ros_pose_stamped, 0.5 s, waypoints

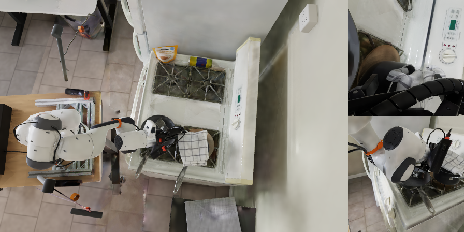R 641 -89 161, 88 17 -45, 44 10 89, 89. Camera 587 -358 1457, 1 27 -96, 100 -6 0
pose: {position: {x: 0.6412, y: -0.0891, z: 0.1607}, orientation: {x: 0.538, y: 0.661, z: 0.400, w: 0.337}}
gripper: {position: 0.0885}

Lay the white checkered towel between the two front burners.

pose: {position: {x: 0.6483, y: -0.0884, z: 0.1590}, orientation: {x: 0.538, y: 0.657, z: 0.410, w: 0.333}}
gripper: {position: 0.0452}
